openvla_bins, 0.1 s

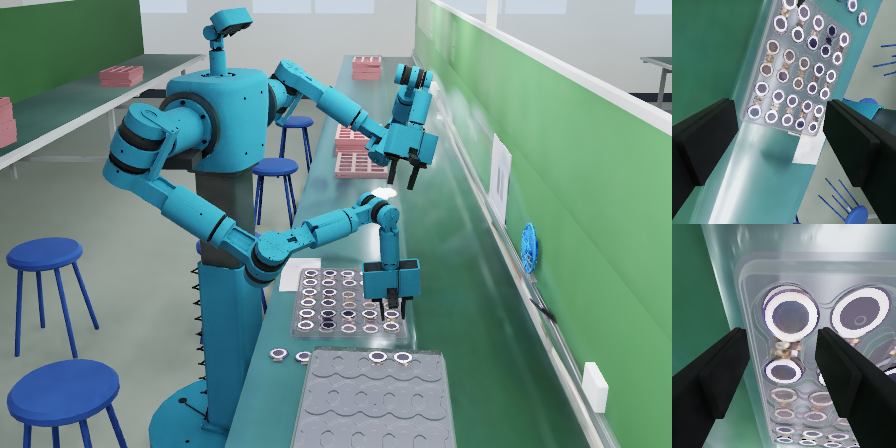R 148 233 1829, 8 84 53, -100 7 4, 45. L 185 -118 2002, -25 97 4, -90 -22 -39, 58. Camera 900, 0 -94 -34

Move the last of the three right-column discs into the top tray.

127 128 128 128 127 132 160 128 128 128 128 128 128 204
